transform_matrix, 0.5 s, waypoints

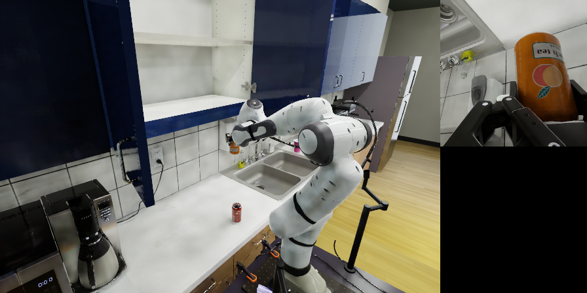R 510 -219 446, 58 -31 -76, 45 89 -2, 58. Camera -258 683 888, 65 -67 -37, -72 -70 0
matrix: -0.682 0.451 0.576 0.510 0.329 0.892 -0.309 -0.219 -0.653 -0.021 -0.757 0.446; gripper: 0.058

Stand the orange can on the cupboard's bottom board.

matrix: -0.710 0.378 0.595 0.503 0.290 0.926 -0.242 -0.111 -0.642 0.001 -0.767 0.643; gripper: 0.017
